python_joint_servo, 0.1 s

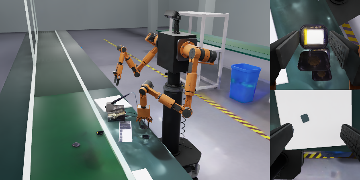R joints 122 -66 -83 -116 30 134 9, 378 -399 186, 25 2 -97, -1 -100 -2, 72. L joints -101 -79 125 -114 -37 110 70, 345 232 66, -16 -29 -94, -87 48 0, 49. Camera 938 1681 912, -32 -88 -34, -94 34 0
right.servo_j([2.136, -1.158, -1.457, -2.028, 0.524, 2.337, 0.149])
right.gripper.move(0.072)
left.servo_j([-1.763, -1.382, 2.184, -1.984, -0.650, 1.922, 1.222])
left.gripper.move(0.049)

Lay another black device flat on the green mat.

right.servo_j([2.131, -1.160, -1.456, -2.032, 0.525, 2.338, 0.150])
left.servo_j([-1.715, -1.418, 2.229, -1.920, -0.569, 1.834, 1.231])
left.gripper.move(0.039)
